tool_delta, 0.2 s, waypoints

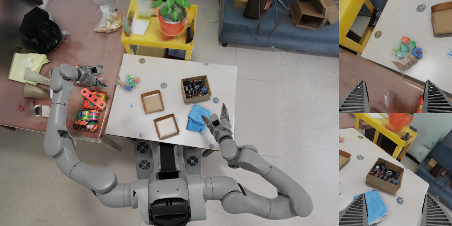R 223 1082 366, -7 61 79, 85 -38 36, 119. L -411 1162 612, 29 87 39, 26 32 -91, 119. Camera 1329, -1 95 31, 100 1 0

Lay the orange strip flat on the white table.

R500500500500500500501 L487505517494491526500
